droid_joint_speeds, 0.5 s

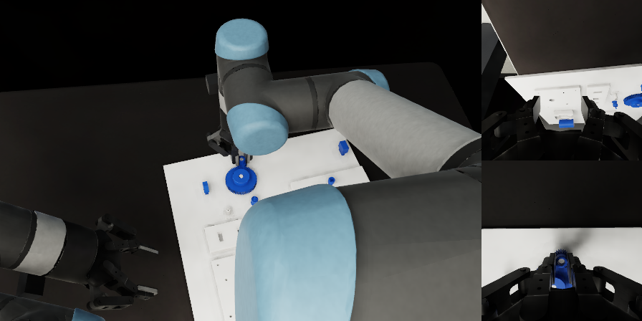R joints -172 -52 87 -124 -90 -6, 656 -21 39, 0 0 -100, 24 -97 0, 14. L joints -194 -81 139 -163 -130 -113, 402 130 98, 5 -67 -74, 100 7 0, 51. Camera 153 -10 755, 57 -1 -82, -2 -100 0

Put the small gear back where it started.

[0.00, -0.05, -0.04, 0.10, 0.00, 0.00, 1.00, 0.00, 0.00, 0.00, 0.00, 0.00, 0.00, 0.39]
